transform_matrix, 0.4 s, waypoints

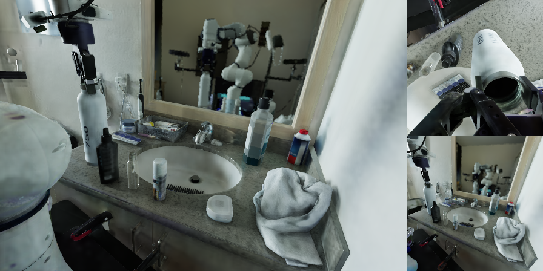R 276 216 271, 7 -2 -100, 30 95 0, 48. Camera -43 -355 389, 81 46 -38, 53 -85 10
matrix: -0.951 0.302 0.071 0.276 0.302 0.953 -0.022 0.216 -0.074 0.000 -0.997 0.271; gripper: 0.048

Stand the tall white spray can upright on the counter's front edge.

matrix: -0.947 0.312 0.072 0.247 0.311 0.950 -0.027 0.220 -0.077 -0.003 -0.997 0.254; gripper: 0.008
